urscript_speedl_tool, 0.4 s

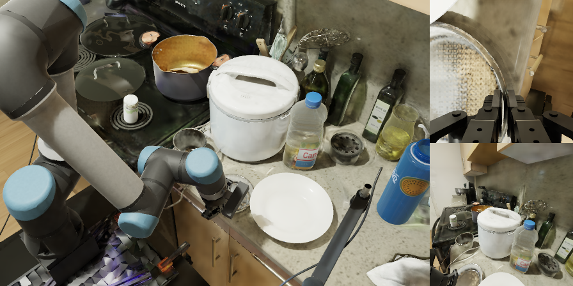R 19 944 611, 15 96 24, -52 28 -81, 4. Camera 925, 0 74 67, 100 0 0

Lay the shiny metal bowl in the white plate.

speedl(in_tool([-0.036, 0.000, -0.039, 0.00, 0.00, 0.00]), a=5)
rq_move(255)
